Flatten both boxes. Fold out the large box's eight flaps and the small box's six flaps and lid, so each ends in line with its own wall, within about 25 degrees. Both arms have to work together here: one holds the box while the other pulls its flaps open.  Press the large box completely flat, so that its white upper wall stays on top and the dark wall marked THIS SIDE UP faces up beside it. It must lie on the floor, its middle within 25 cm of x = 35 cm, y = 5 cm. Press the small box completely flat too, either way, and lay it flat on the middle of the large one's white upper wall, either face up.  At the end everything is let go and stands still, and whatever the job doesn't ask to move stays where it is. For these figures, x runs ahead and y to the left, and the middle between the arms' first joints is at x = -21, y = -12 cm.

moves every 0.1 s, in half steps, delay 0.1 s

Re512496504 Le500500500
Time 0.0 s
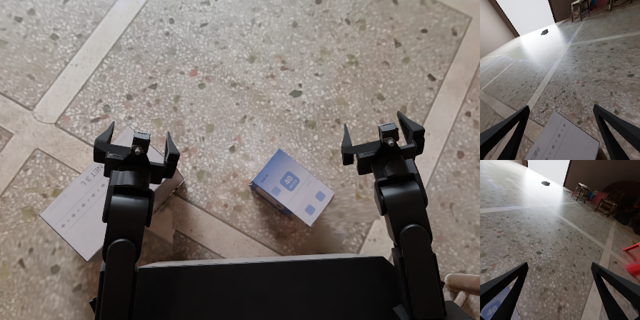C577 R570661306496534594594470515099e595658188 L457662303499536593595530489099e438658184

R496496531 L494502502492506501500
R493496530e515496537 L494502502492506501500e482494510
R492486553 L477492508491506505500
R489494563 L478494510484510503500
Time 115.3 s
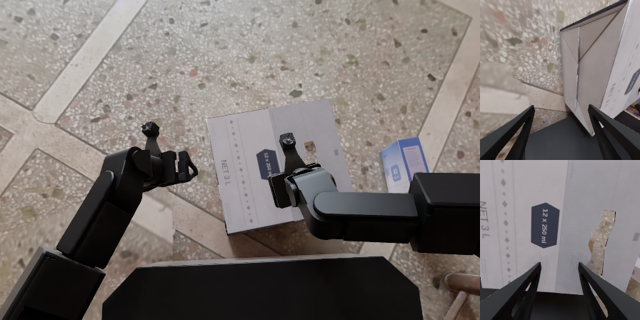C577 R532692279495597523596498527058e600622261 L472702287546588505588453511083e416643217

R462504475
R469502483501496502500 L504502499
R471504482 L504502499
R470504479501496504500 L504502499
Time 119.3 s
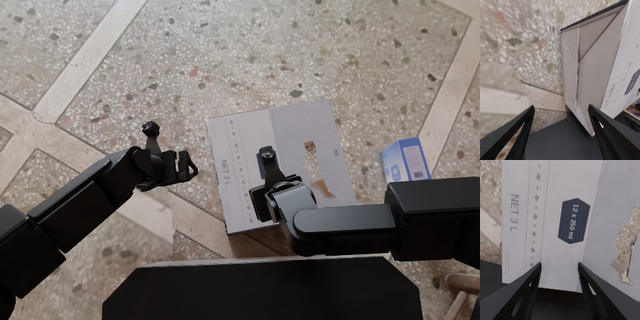C577 R522693274490596525595501532057e593626261 L472703287546589505588454511083e406622236

R519532500 L542544505502496499500
R518530504 L560558503
R516520505501504496500 L567564492497500497500
R515510506 L551564494
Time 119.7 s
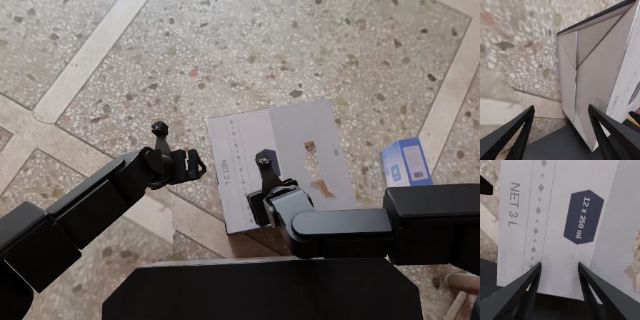C577 R521697273489596525594502534057e593629259 L478708290547588508587453511083e410625238

R511502507 L525548494
R513502506 L517542494
R511502507 L520540496
R509502508 L523534492
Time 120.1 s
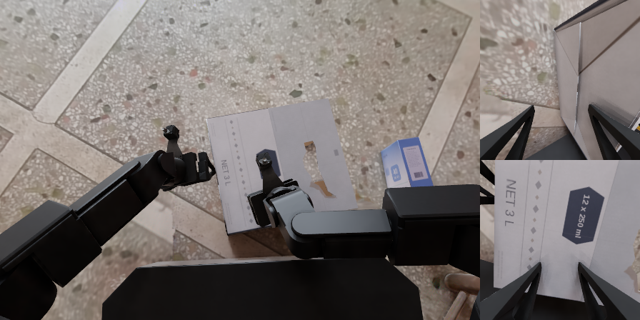C577 R522698273490596525594501534057e593629258 L482716290546588508587453512083e416630240

R508500506 L523530488
R508500506 L518530492
R508500504 L520530489
R508500504 L520528489
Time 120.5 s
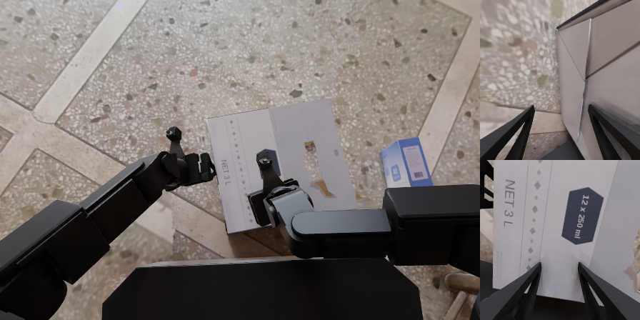C577 R522698273490596525594501534057e593629258 L483720291546588508587453512083e419632240

R508500504 L517526488
R505500503 L516528490
R503502501 L517528488
L517524488
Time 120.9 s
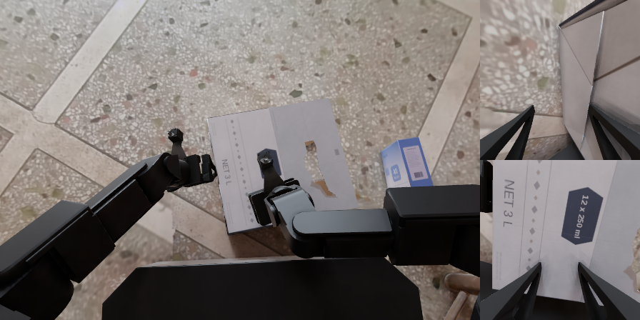C577 R522698273490596525594501533057e594629258 L483722291547588508587453512083e421633241

L515522487
L515522487
L515520487
L514520485
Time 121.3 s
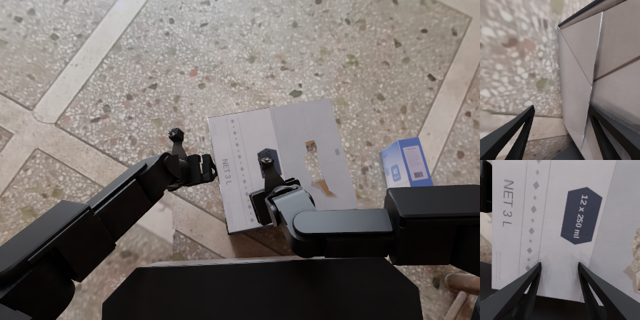C577 R523698273490596525594501533057e594629258 L484723291548588508587452511083e421633241

L514520485
L515520487
L515520487
L514520485
L514520485
L514520485
L514520485
L514520485
L514520485
L501520483496500506500
L487520479495500510500
L472522478495500516500
L462522475494500519500
L446528470493500530500
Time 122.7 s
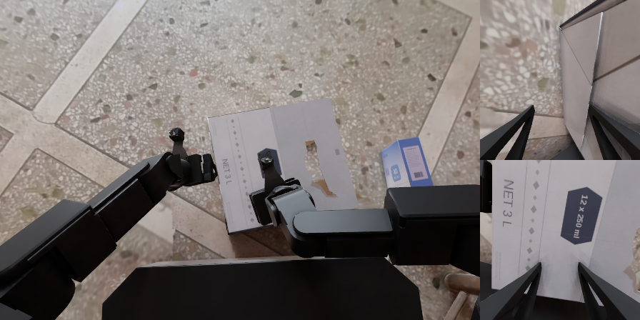C577 R523698273490596525594501533057e594629258 L483722291544590508589456512084e421632241

L430532468492500539500
L430542467489498542500
L429554465487498544500
L500500500500500500500
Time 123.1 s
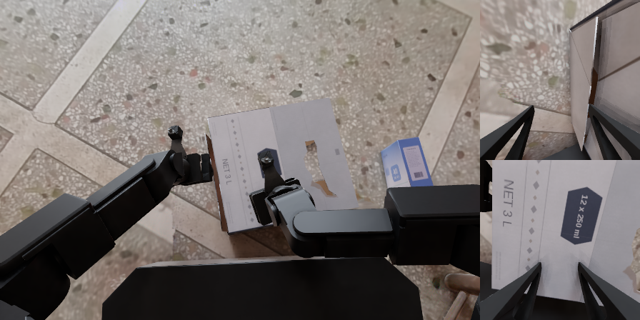C577 R523698273490596525594501533057e594629258 L476722290527596507595472512084e421630243

L500500500500500500500
L492488515504498511500
L496504501500500506500
L507506496
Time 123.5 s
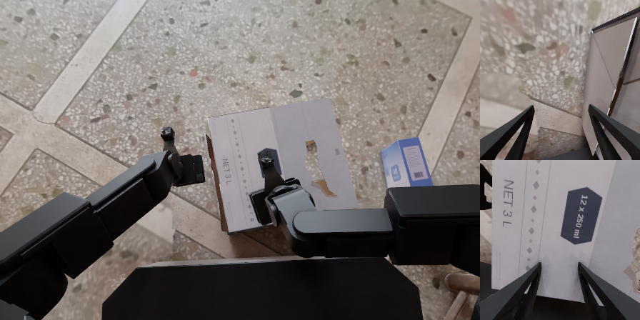C577 R523698274490596525594501533057e594629258 L473723290521598506597478513084e420629244

L508506493
L507506496
R499506498 L516492492499502485500
R499512498 L523478488499504471500
R500510500 L516478490499502471500
R503510495 L510480499500500475500
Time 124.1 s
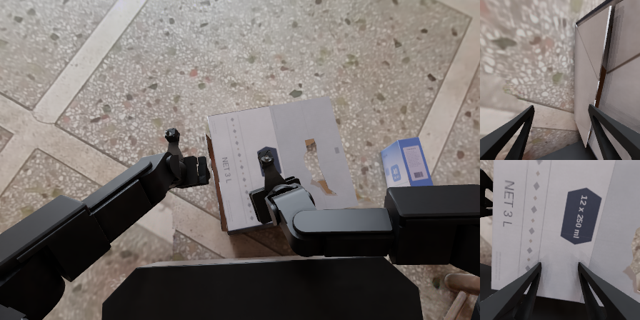C577 R522698275490596527594501533057e594629258 L477721289534594505594466510084e419630242

R501510491 L526494502499498479500
R501508491 L530508502499498485500
R501508491 L526522502499498492500
R501508491 L528528501
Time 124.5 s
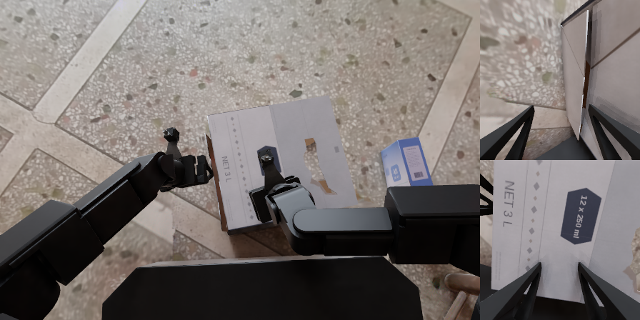C577 R522698275490596527594501533057e594629258 L481719289545589505589454509084e417630240

R501508491 L523520499
R501508491 L515520499
R501510491 L511520501
R501508491 L514520497
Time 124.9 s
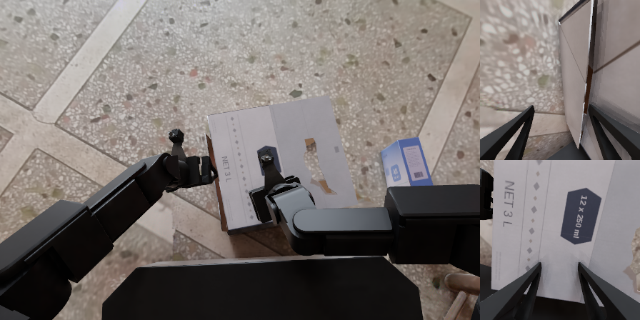C577 R522698275490596527594501533057e594629258 L483723290546588506588453509084e421632241

R501508491 L515514495
R501508491 L513514496
R501508491 L512516498
R501508491 L515520499
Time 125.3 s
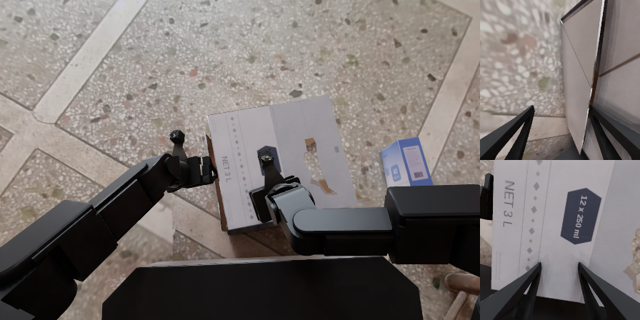C577 R522698275490596527594501533057e594629258 L483725290547588506588453510084e422633241

R501510491 L516518497
R501508491 L513510496
R501508491 L511506494
R501508491 L511504496
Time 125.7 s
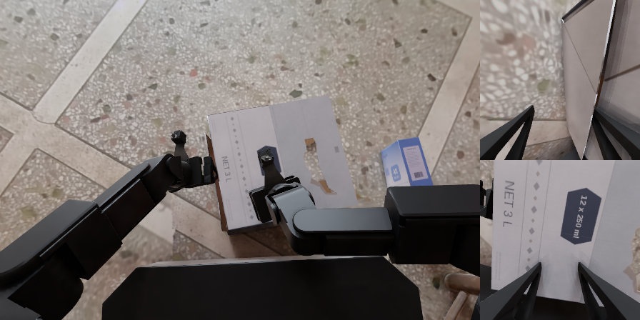C577 R522698275490596527594501533057e594629258 L484727290547588506588453510084e424634242

R501508489 L511504496
R501508491 L511504496
R501510489 L509504497
R501508491 L506502498
R501510491
R501510491
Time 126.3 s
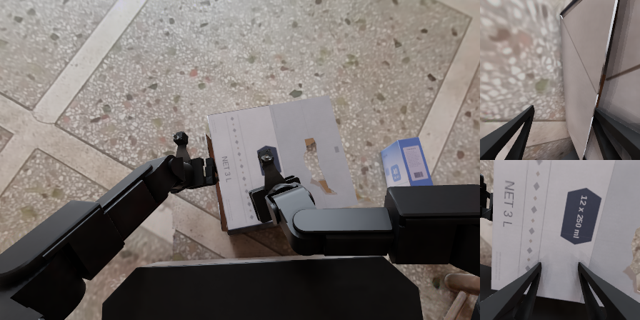C577 R522698275490596527594501533057e594629258 L485727290547588505588453510084e425635242

R501508491
R501508491
R501510489
R499508492
R501508489 L489496499499500504500
R501508491 L477494499499500509500
R501510489 L465492501499500515500
R501508489 L458490501497500518500
R501508491 L446492503500500525500
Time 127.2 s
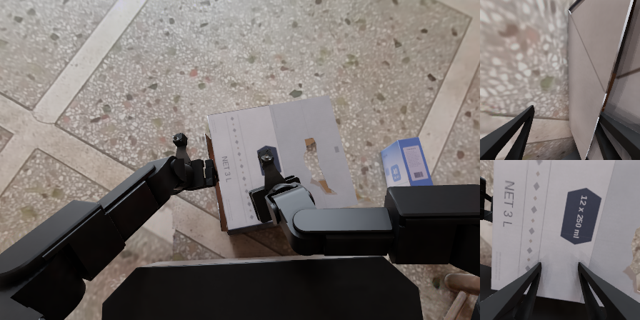C577 R522698275490596527594501533057e594629258 L483728288540591504591459511084e425634242

R501510489 L436496505501500534500
R501508491 L446502501496502533500
R501508489 L453508503496502533500
R501510491 L460520505498500532500
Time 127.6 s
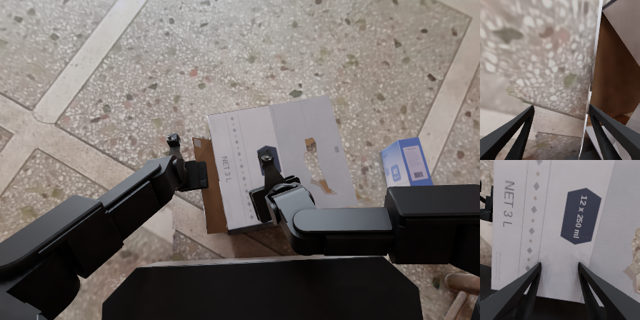C577 R522698275490596527594501533057e594629258 L473729287519598502597481512084e425632244

R501508489 L475530502497500528500
R501508491 L484536501498500520500
R501508489 L484534503500500513500
R501508491 L480520504499498509500
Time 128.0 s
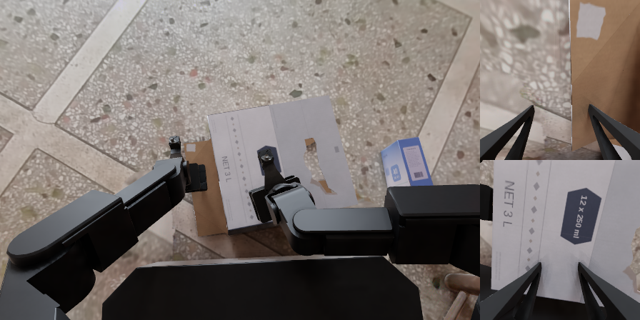C577 R522698275490596527594501533057e594629258 L470735287503600500599497511084e431634247

R501510489 L484508501
R501508491 L490472501502500487500
R501508489 L494444502505500471500
R501510489 L482434504505498465500
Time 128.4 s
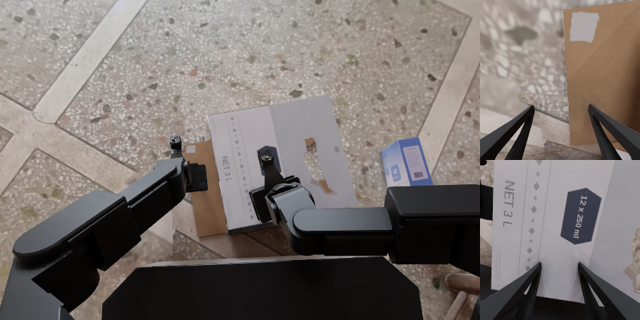C577 R522698275490596527594501533057e594629258 L471734287508600501599492510084e431633247

R501510489 L473444503505496465500
R501510489 L491456499503496465500
R501508489 L501462497503496465500
R501508489 L506466504505496465500
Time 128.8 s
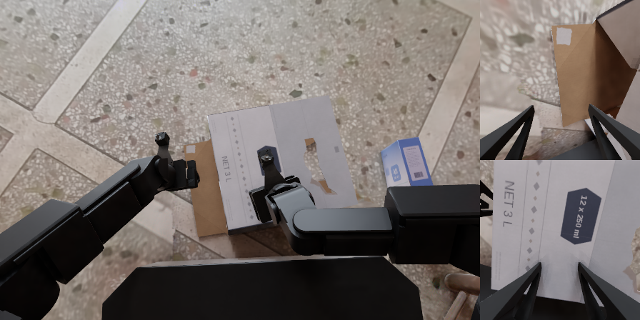C577 R522698275490596527594501533057e594629258 L471724288534594504593466510084e417630241

R501510489 L501468504506496466500
R501508489 L494476502504494467500
R501508489 L492480503502494468500
R501510489 L487486504502492470506
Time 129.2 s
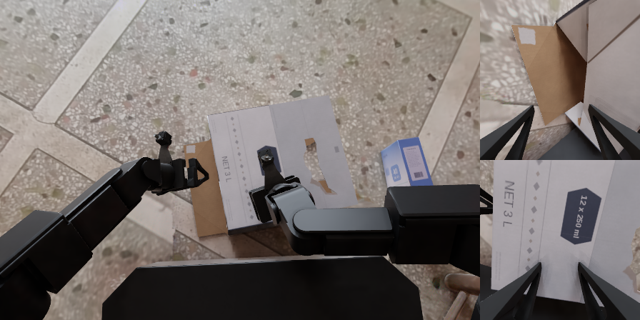C577 R522698275490596527594501533057e594629258 L479717288560580507579440507084e413630236

R501510489 L485488507502492470506
R501508489 L489488504502494470506
R501508489 L494490506502492470500
R501510489 L506488506502494468500
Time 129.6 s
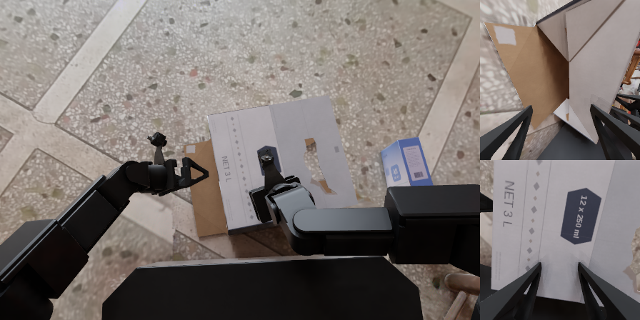C577 R522698275490596527594501533057e594629258 L480713288578562510562421506090e413633232

R501508489 L515488506501496466500
R501508489 L515488508503494465506
R501510489 L509490508504494467506
R501510489 L508492504501494466506
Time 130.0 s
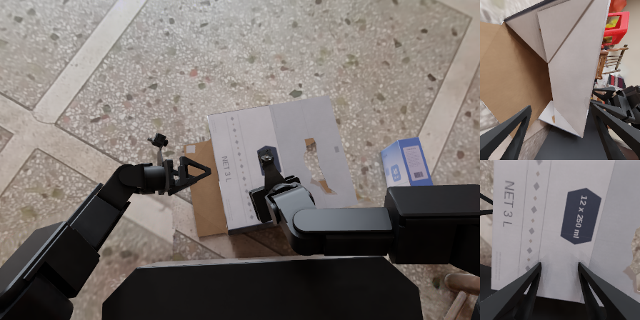C577 R522698275490596527594501533057e594629258 L485708288593535512535406503096e420639231

R501510489 L509490508501494466500
R501510489 L503502508499494484500e536528488
R501508489 L494510506497494499500e512516485
R501508489 L486496509499492496500
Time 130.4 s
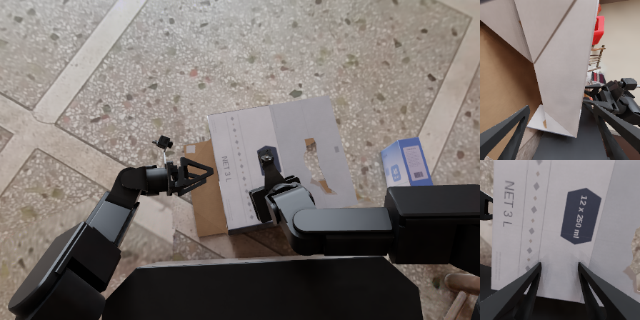C577 R522698275490596527594501533057e594629258 L488707288597521513521402502098e427644230

R501510489 L485498507
R501510489 L487498506
R501510489 L488498508
R501510489 L492496507
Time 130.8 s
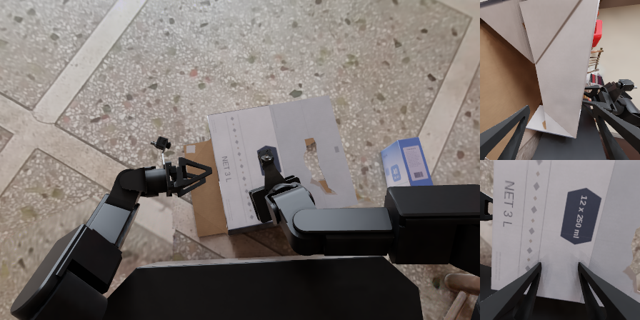C577 R522698275490596527594501533057e594629258 L488707288597521514520402503098e427644229

R501508489 L493498504
R501510489 L495496504
R501508489 L495498504
R501508489 L497498503
R501510489 L495498504
R501510489 L497498503
R501508489 L496498501
R501508489
R501510489
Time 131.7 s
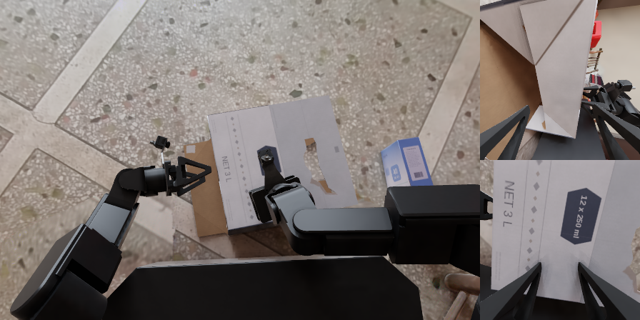C577 R522698275490596527594501533057e594629258 L487707289597520514520402503098e427644229

R501508489
R501508489
R501510489
R501508489 Le493484523
R501508489 Le494478532
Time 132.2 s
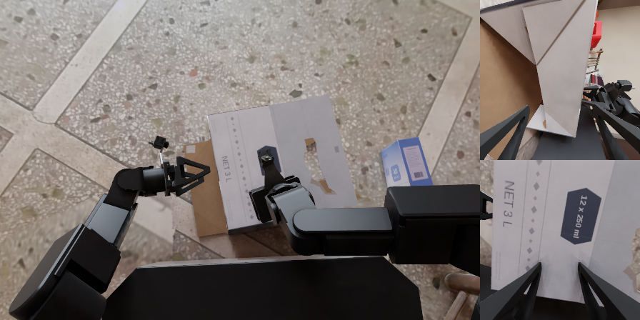C577 R522698275490596527594501533057e594629258 L487705291597517519516401504098e427643230

R501508489 L499512485499510509500
R501508489 L503504495
R501510489
R501508489
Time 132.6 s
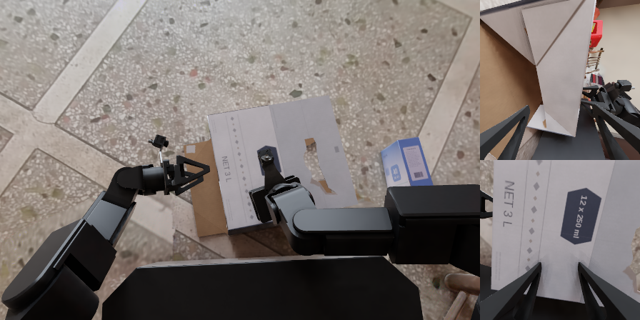C577 R522698275490596527594501533057e594629258 L486706289597521514521402503098e426641233

R501508491
R501508489
R501508489 L497498503
R501508489 L497500503
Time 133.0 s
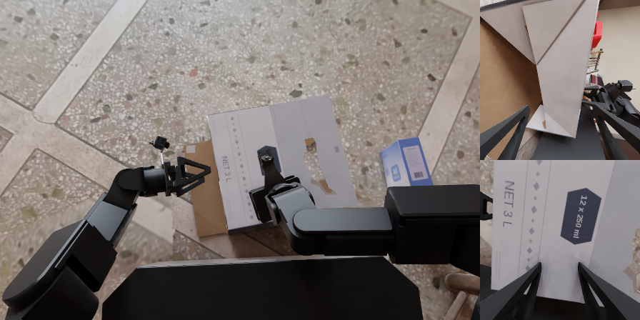C577 R522698275490596527594501533057e594629258 L487707288597521515521402504098e426641233

R501508489 L497498503
R501508489
R501508489 L499498504
R501510489 L497498503
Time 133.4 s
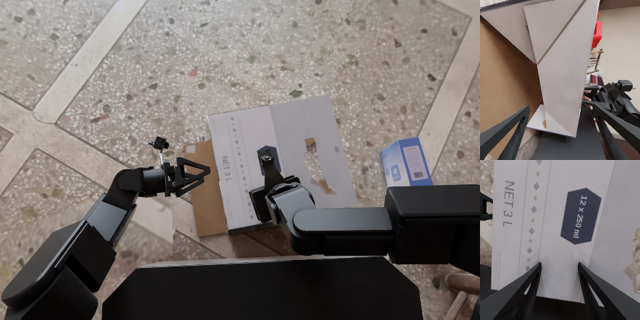C577 R522698275490596527594501533057e594629258 L486707288597521515521402504098e426641233

R501510489 L501498502
R501508489
R501508489
R501510489 L530508507500506500500
R501508489 L553512512500510500500
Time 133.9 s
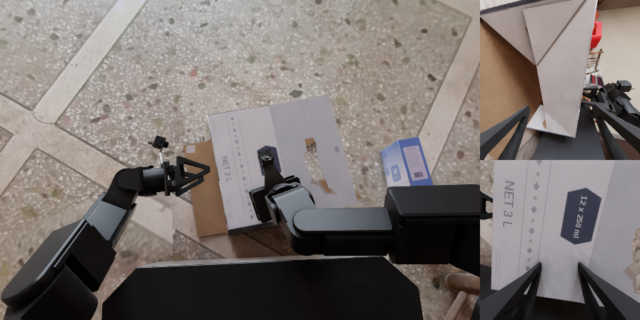C577 R522698275490596527594501533057e594629258 L486707289597521514521402504098e427641234

R501510489 L571512518499508498500
R501508489 L574510507501508497500e563522511
R501508489 L557512500e545522495
R501510489 L538502513497490492500
